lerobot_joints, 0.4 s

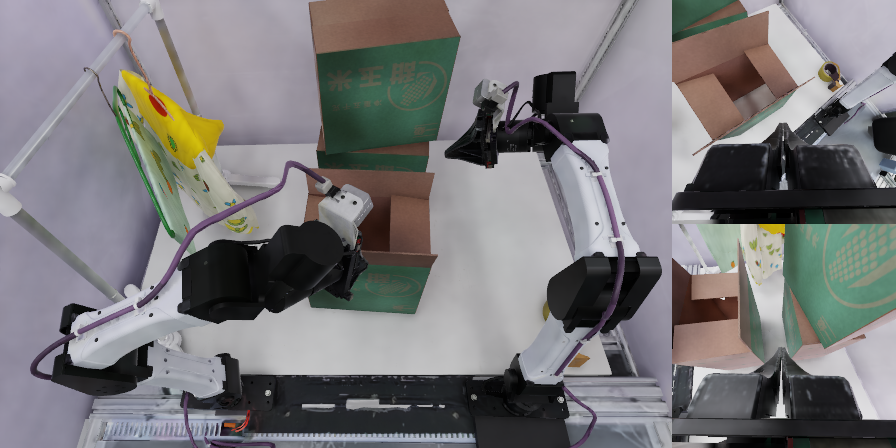R joints 0 102 110 -58 -67 -51, 403 -157 339, 25 92 -30, 97 -24 6, 0. L joints -76 71 94 -57 -28 -29, 138 19 380, 62 -61 -49, -61 -77 19, 0. Camera -147 24 953, 53 5 -85, 3 -100 -5
{"right_j1.pos": 0.3, "right_j2.pos": 102.4, "right_j3.pos": 110.3, "right_j4.pos": -57.5, "right_j5.pos": -66.7, "right_j6.pos": -51.1, "right_grip.pos": 0, "left_j1.pos": -76.0, "left_j2.pos": 70.7, "left_j3.pos": 94.4, "left_j4.pos": -57.0, "left_j5.pos": -27.7, "left_j6.pos": -29.0, "left_grip.pos": 0}

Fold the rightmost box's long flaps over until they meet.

{"right_j1.pos": 9.0, "right_j2.pos": 97.3, "right_j3.pos": 96.8, "right_j4.pos": -44.7, "right_j5.pos": -65.1, "right_j6.pos": -40.0, "right_grip.pos": 0, "left_j1.pos": -74.2, "left_j2.pos": 77.1, "left_j3.pos": 82.2, "left_j4.pos": -36.5, "left_j5.pos": -25.1, "left_j6.pos": -27.4, "left_grip.pos": 0}
